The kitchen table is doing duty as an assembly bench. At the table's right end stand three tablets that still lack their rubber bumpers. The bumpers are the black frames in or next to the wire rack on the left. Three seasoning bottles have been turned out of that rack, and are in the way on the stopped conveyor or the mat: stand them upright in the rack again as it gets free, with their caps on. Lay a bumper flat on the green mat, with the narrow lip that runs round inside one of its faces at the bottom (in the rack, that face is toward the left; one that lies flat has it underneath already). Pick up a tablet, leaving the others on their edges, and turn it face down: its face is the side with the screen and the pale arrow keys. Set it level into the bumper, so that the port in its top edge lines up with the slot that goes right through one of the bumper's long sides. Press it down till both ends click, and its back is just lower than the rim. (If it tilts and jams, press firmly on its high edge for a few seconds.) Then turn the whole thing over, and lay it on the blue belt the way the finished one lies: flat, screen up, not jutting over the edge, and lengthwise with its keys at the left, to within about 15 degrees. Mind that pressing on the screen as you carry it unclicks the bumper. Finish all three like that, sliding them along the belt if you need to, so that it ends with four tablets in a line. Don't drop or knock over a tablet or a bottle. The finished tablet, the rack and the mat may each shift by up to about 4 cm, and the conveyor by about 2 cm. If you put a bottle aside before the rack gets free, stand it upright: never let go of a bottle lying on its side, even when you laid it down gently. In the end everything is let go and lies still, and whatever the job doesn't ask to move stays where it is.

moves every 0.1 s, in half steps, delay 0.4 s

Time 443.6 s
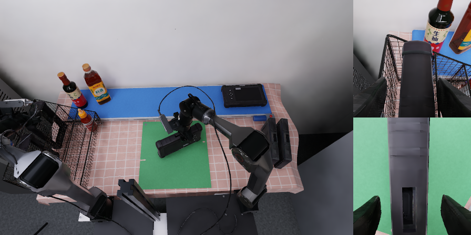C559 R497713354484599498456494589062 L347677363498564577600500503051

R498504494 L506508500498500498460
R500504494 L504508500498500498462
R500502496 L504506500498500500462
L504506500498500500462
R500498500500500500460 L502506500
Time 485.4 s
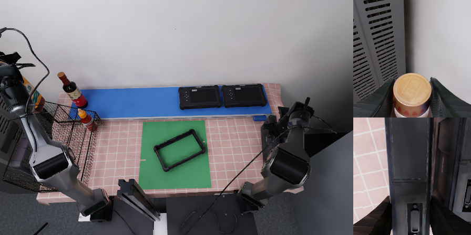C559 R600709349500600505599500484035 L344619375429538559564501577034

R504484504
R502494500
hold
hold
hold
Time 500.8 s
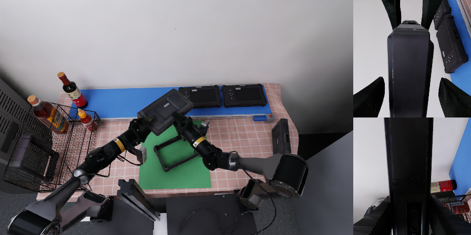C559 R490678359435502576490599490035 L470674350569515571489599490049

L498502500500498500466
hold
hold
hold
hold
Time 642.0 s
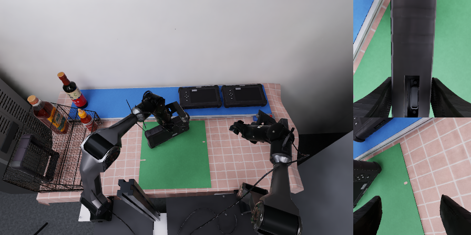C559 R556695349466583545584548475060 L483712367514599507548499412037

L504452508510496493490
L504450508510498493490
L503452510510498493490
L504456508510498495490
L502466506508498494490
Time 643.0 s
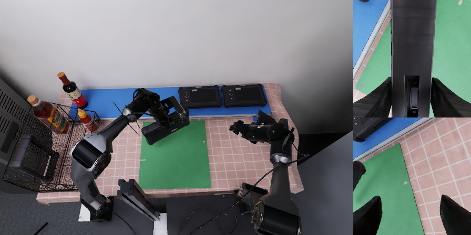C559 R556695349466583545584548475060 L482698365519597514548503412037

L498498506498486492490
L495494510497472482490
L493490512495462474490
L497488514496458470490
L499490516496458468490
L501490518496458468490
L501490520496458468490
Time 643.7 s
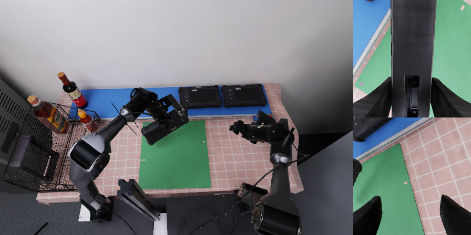C559 R556695349466583545584548475060 L481697366522596515556500417037

L501490524498456468490
L501492526498456468490
L503492528498456468490
L502492530498456466490
L502492532500456466490
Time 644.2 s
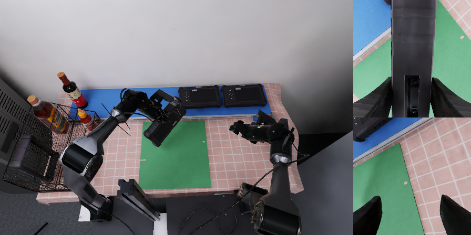C559 R556695349466583545584548475060 L479695369534592520576486437037

L502490534500456466490
L500490534502454464490
L498490536504454464490
L498488538506454464490
L496484540506454464490
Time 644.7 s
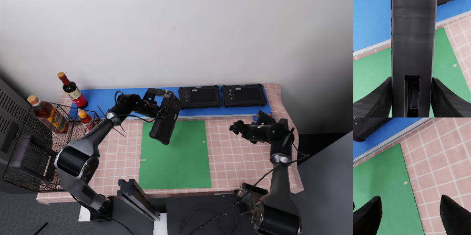C559 R556695349466583545584548475060 L477695373543585529587469462037

L492482542508454464490
L488478543510452464490
L486476545510452466490
L484474547512452467490
L486472545512452467490
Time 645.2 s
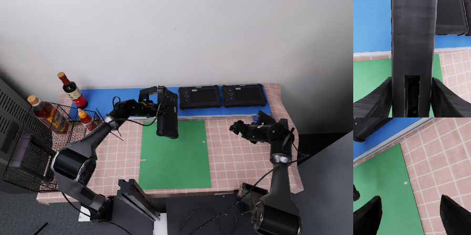C559 R556695349466583545584548475060 L477696378549576543587452488037

L484472545514452467490
L484470545516452467490
L482472545518454467490
L480474545518452469490
L476482545520452471490
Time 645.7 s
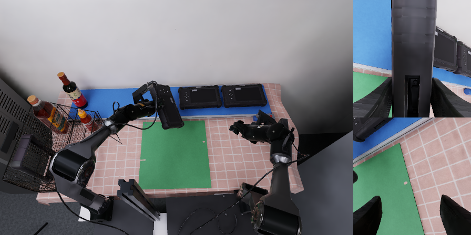C559 R556695349466583545584548475060 L474695384547565560576436511037

L472490543520452471490
L468498540517450473490
L466502538519452477490
L464506538521450481490
L462508538521448481490
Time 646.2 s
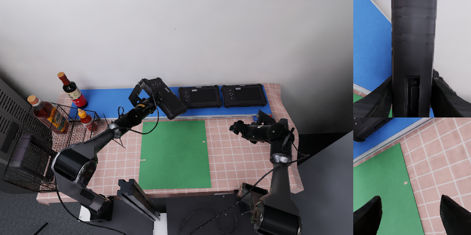C559 R556695349466583545584548475060 L472693391537551577555421526037

L462514540523448483490
L464518542523448483490
L472524547525450483490
L477526549525450481490
L484532547527452483490
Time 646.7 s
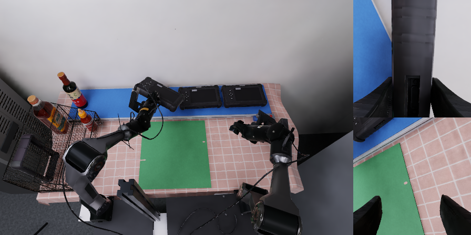C559 R556695349466583545584548475060 L467698397517542589532412535037

L488532541525458485490
L490524534524466491490
L491510522518478497490
L491500514514488501490
L492494508510494503490
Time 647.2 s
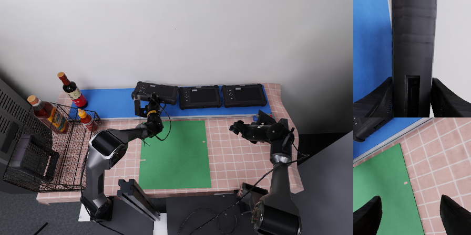C559 R556695349466583545584548475060 L464711406491534594509407535037

L492494508510494503490
L494488506510496505490
L494490506508496504490
L494492506508498504490
L496492506508498504490
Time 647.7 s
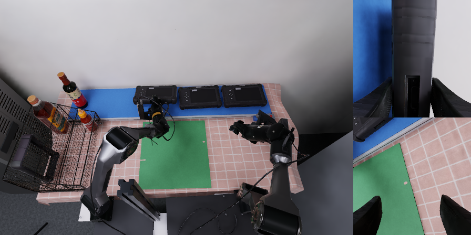C559 R556695349466583545584548475060 L464719409483533593500406533037

L496496506508498504490
L496500506506498504490
L496500506506498504490
L496502504506498504490
L494504504504498504490
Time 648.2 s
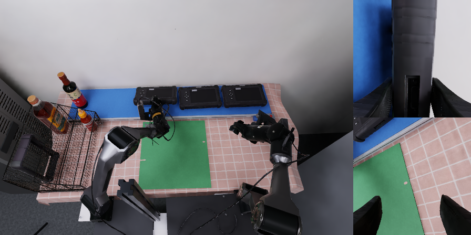C559 R556695349466583545584548475060 L464721409482534593499406534037

L494504502504498504540
L494504502504500504540
L494504500504500506540
L494510500502500508536
L494510498502500508521
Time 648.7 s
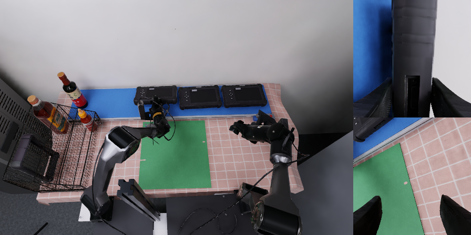C559 R556695349466583545584548475060 L465721410482533593498406533040

L494512498500500506508
L494512496
L494510496
L494508498
L494506498
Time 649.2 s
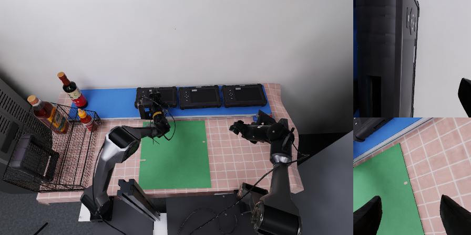C559 R556695349466583545584548475060 L464720410482531593498405531099

L496506498
L496504498
L496502498
hold
hold
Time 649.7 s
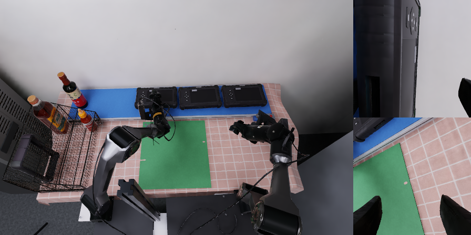C559 R556695349466583545584548475060 L464720410482531593499405531099

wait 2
L503498482
L508498464
L512496453
L517494447
L491482449502496496460
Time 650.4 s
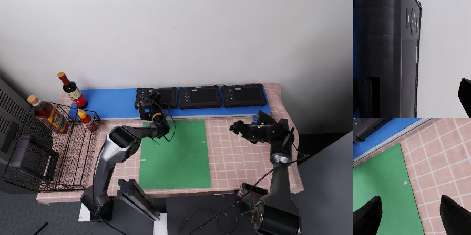C559 R556695349466583545584548475060 L464721410481531593500405531099

L464470456502490494460
L444468459500486494460
L456490470496490494466
L452496469496490494479
L446496465496488496493
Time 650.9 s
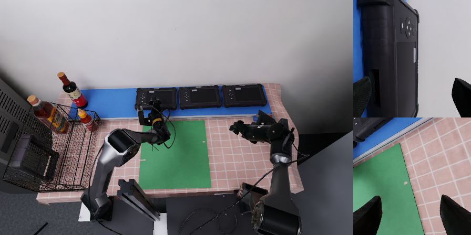C559 R556695349466583545584548475060 L463718401479528594503404529075

L434490461498486496500
L452496469496490494500
L452496469496490494500
L446496465496490494500
L434492459498486494500
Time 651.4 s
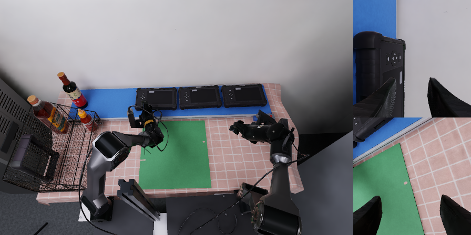C559 R556695349466583545584548475060 L451710395471525592502404527033

L452498469498490494500
L454496470498490494500
L448494465498488494500
L436490459498486494500
L452498467496490494500
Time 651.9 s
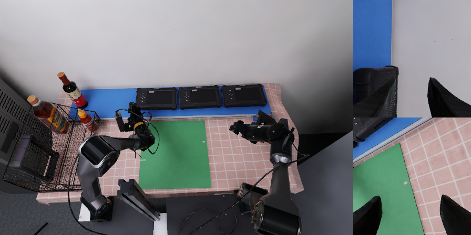C559 R556695349466583545584548475060 L438704388463523590500403525033

L452498467496490496500
L448494465496490496500
L438490461498488496500
L454498470498492496500
L454498468498490498500
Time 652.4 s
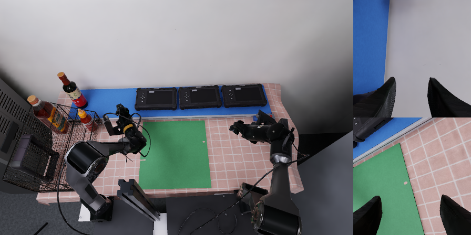C559 R556695349466583545584548475060 L427699382455521587498403522033

L448496463496490498500
L438492459498488498500
L456500470496492496500
L456502468498490496500
L450500463498490496500
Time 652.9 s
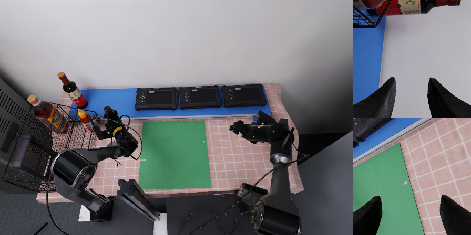C559 R556695349466583545584548475060 L415693375448518583497402519033

L438498455498488496500
L456502468498492496500
L460502466498492498500
L456500462498490498500
L444494455500488498500
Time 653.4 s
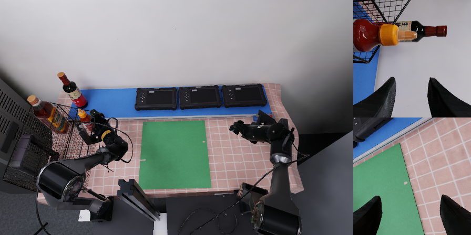C559 R556695349466583545584548475060 L403688367440515578496401516033

L462500468500492498500
L464500466500492498500
L460494462500490498500
L448488453502486500500
L466496468500492498500
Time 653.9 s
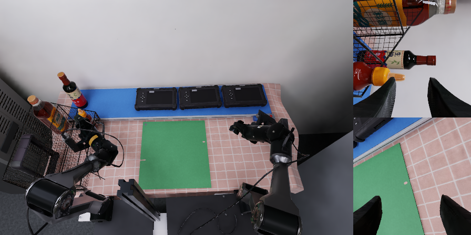C559 R556695349466583545584548475060 L390684358432512572496401513033

L466498466500492498500
L462494462500490500500
L454490454502488500500
L471498472500494498500
L473504471500494498500
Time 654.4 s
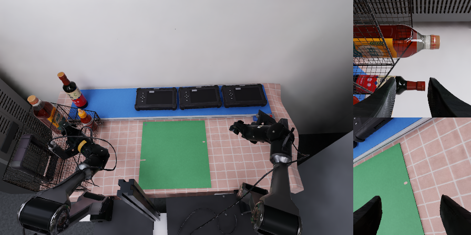C559 R556695349466583545584548475060 L380679349424508564497400508033

L468508462500492498500
L462508456500490500500
L473512471500494498500
L481518477498496496500
L485522479500498496500
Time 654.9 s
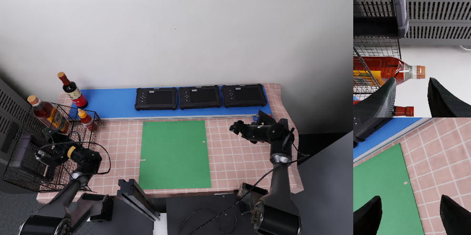C559 R556695349466583545584548475060 L371674338416502554500400503033

L487522481500498494500
L491522487500500494500
L492522494500502494500
L496524498500504492500
L498522502500504492500
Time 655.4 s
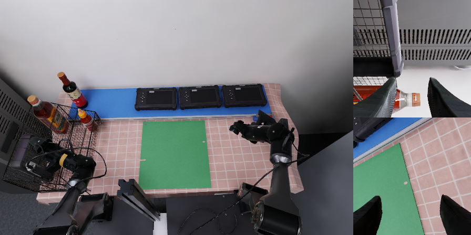C559 R556695349466583545584548475060 L363673328410498544503400502033

L498522502500504492500
L496522502498504492500
L496522502500504492500
L500522508498506492500
L503522512498508492500
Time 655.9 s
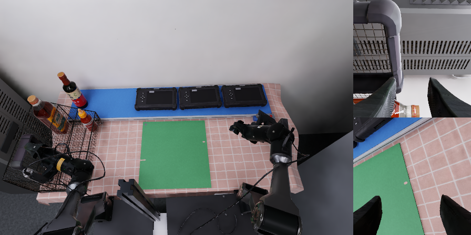C559 R556695349466583545584548475060 L361673323408496540504400501033

L505522516498510492500
L507522516498510492500
L507522518499508490500
L505522518501508490500
L503518514500506492500
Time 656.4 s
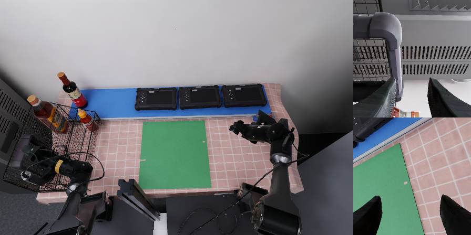C559 R556695349466583545584548475060 L359673320407496537505400501033

L504512508500504494500
L502506504
hold
hold
hold
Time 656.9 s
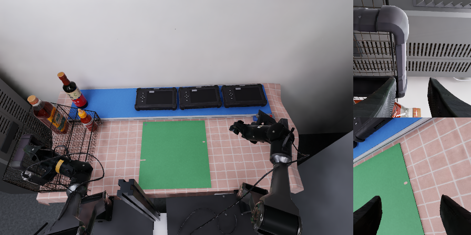C559 R556695349466583545584548475060 L360675322408498540502400499033

hold
L483506511498498500500
L465512522498494500500
L450508529500496500489
L444496535504500502489
L461490526504502502495
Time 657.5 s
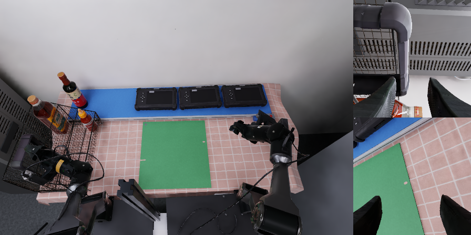C559 R556695349466583545584548475060 L360676322409499541501400500033

L481490519
L493490510504502502478
L496490506504500502478
L498496506502500500491
L498502504500502498495
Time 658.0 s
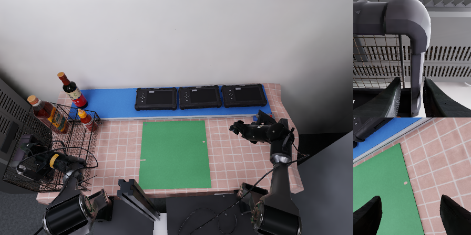C559 R556695349466583545584548475060 L351679326408501538500400503023

L498500504500500498495
L498500504500500498495
L496464502
L490426499500498500495
L492398498
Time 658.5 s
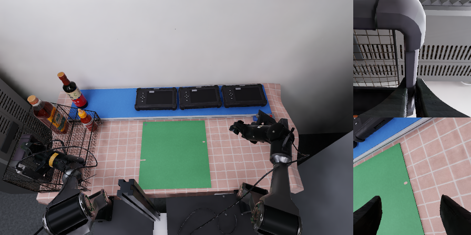C559 R556695349467583545584548475060 L351677327408499538501400501005

L496378492
L499376488
L499378488
L501416488
L503452490
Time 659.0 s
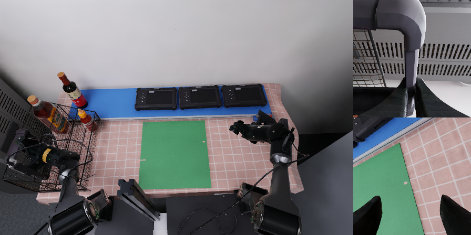C559 R556695349467583545584548475060 L350668329408502539498400502005

L503478490
L503482490
L503480490
L503480490
L502482492
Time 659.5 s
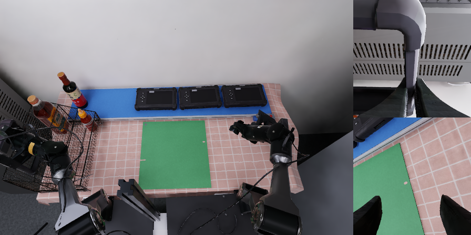C559 R556695349467583545584548475060 L349653329408502539499400503005

L502488494
L500494494
L500498496
hold
hold
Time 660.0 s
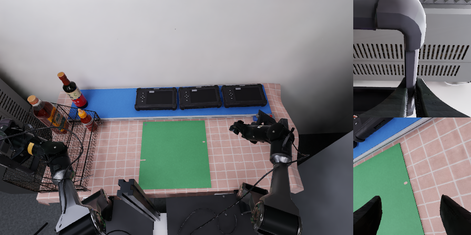C559 R556695349467583545584548475060 L349651328408501539500400502005

hold
R492500502502490494480 L504470504502506502496
R482500503505482488480 L510440509504510502496
R476500505507474484490 L515420515504514504496
R474500507511468481500 L533424528506526506496
R471500511513464477500 L546436538507534510496
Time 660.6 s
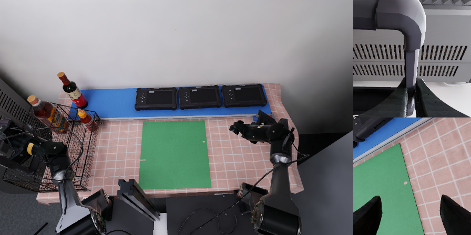C559 R556695349467583545585548476055 L349650328408500539501400502005

R478500509509474482500 L540460536508530508496
R478500509509474482500 L548466541506534508496
R473502511509470480500 L558462543506540508495
R479504511509474482500 L548468535504532508496
R477504511509472482500 L558472539500536508495
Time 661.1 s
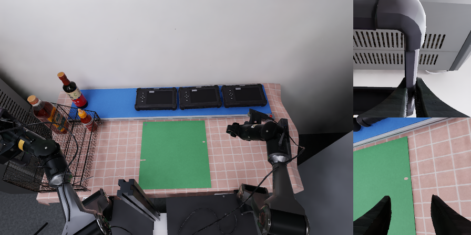C559 R551694349467584543592539495041 L354635331413493549506400496005

R473504511511468481500 L564476543496540508496
R478504509509474484500 L552482535496532506496
R475504511511472483500 L556494541490534503496
R471504511511466479500 L562502547484536503496
R465504512513460475500 L569512556478540503496
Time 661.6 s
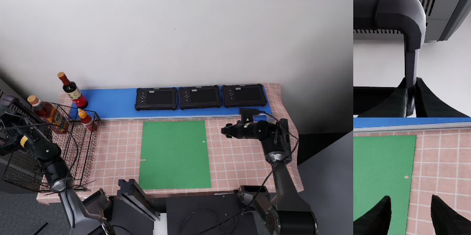C559 R546694349468586541595528515041 L363629337427487567510401491005

R463506512513458475500 L573520558474542501496
R463506512513458475500 L573530558470540498496
R461506512515458475500 L573538560468540494496
R473504511511472483500 L550530541476528495496
R475504511511474483500 L548536539474524493496
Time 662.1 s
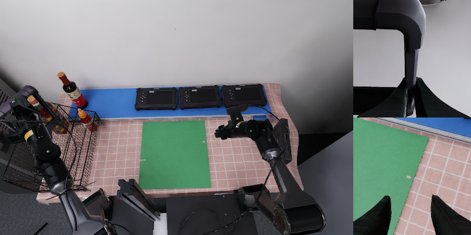C559 R540695350470587539591513539041 L375628346446491584513401498005

R471506511511470481500 L556540543472526493496
R475504511511474485500 L546534536478522491496
R473504511511472485500 L546540536476522493496
R469504510513470483500 L556542539474524491495
R472504509511472485500 L552538535476520493496
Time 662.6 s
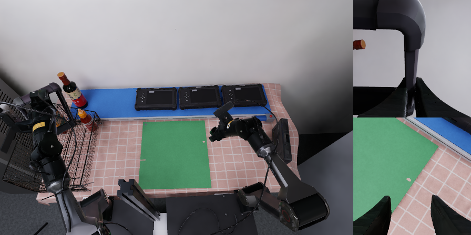C559 R535695351473588539579497561041 L388632354466507594514402512005

R471506511511474485500 L552544537474520493496
R469504510511472485500 L554550541474520493496
R470504508511472485500 L556550541474520493496
R470504508511472485500 L558554541474518493495
R470504508513472485500 L558558543472516495495
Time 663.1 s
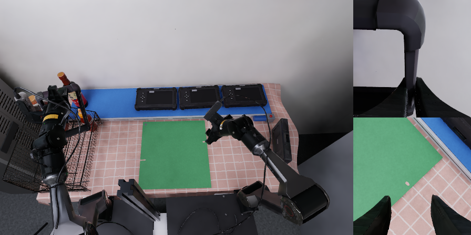C559 R530696352476589539565485574041 L399638361482523596513404525005

R470504508513472483500 L562556543472516495496
R478504509509480488500 L542542530480512495496
R476504509509480488500 L544542530480510497496
R472504507509478488500 L552546533480512497496
R468504506511474485500 L564552537476514495496
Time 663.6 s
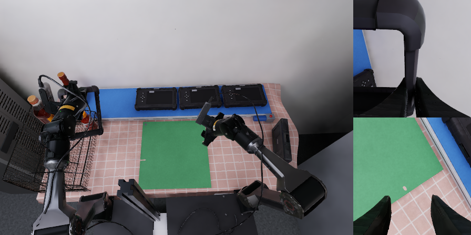C559 R525697353478589540547474584041 L411648369496540592515410540005

R476504507509480488500 L545542528482510497496
R476504507511480489500 L549542527480508497496
R472506507511476489500 L559542529480510499496
R468504506511472487500 L568548532476510497496
R474504507509478490500 L549540523482508497496
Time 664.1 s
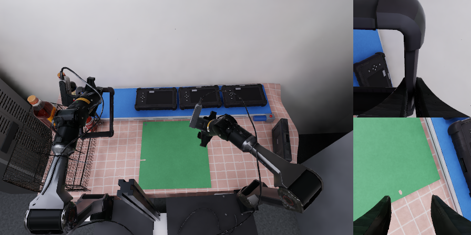C559 R520697353480589542532466588041 L421656376506552585518415550005

R474504505509480488500 L551540521480506499496
R470504504511478487500 L561540523480508499496
R466506504513474485500 L575544526478508499495
R474506505509480488500 L553538519482506499495
R474506505509478488500 L553540517482504499496
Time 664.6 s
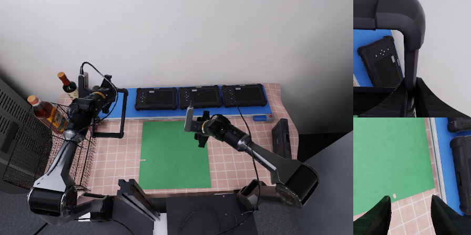C559 R516697354481588543515459590041 L433663381512562578521422559005

R470504504511476489500 L561542519480504501496
R466506504511472487500 L571546522478506501496
R472504505509480490500 L553538515482504501496
R472504503509480488500 L551542513484504501496
R468504502511478489500 L559546515482504501496
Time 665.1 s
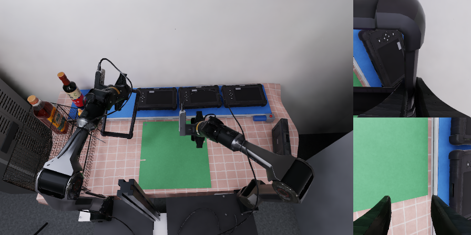C559 R512698355483587546499453588041 L445669386516570570525429565005

R466506502513474485500 L571550518480504501496
R474506501509480488500 L552542511484502501496
R472506501509478488500 L550546507484502501496
R468506500511476489500 L556550507484502503496
R464506500513472485500 L566556509482504503496
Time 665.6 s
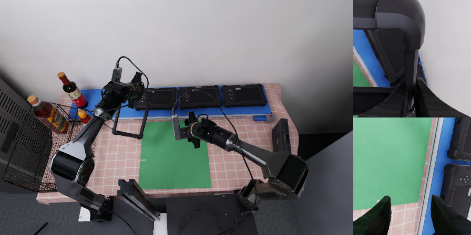C559 R507698355483586548481449584041 L458676390519576562528436571005

R470506502509480488500 L550548505484502503496
R464506502511474487500 L524532499490500501496
R458508500513468483500 L508516494494498502496
R450510497517460477500 L502508494
R446510497519458475500 L500508496
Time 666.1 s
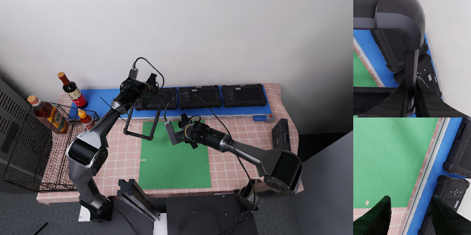C559 R502699355484584551464447577041 L470685393520582554532443576005

R444510497519456475500 L498510496
R444510497519456477500 L498510496
R444510497519456477500 L500510496
R442510495521458477500 L500508496
R444508495519460477500 L500504498
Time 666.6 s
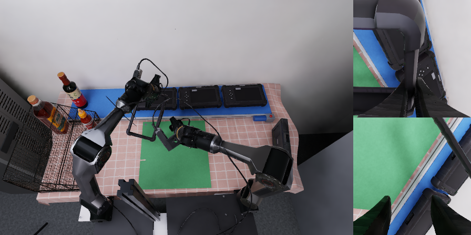C559 R494700355483582555441447561041 L472686393520583552532444576005

R450508495517464481500
R458508496515470483500
R472508497509480488500
R474506495506484492500
R476506495506484492500
